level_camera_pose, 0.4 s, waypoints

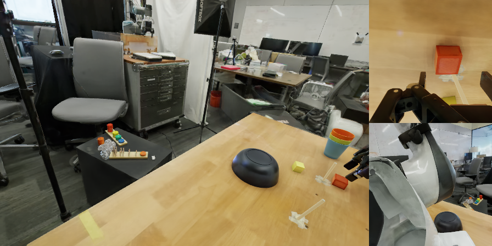R 602 381 475, -30 94 19, -60 -3 -80, 72. Camera 440, 4 45 89, 100 -9 0
R650595369470594519440497420072

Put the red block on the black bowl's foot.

R649605371473594520439500421073
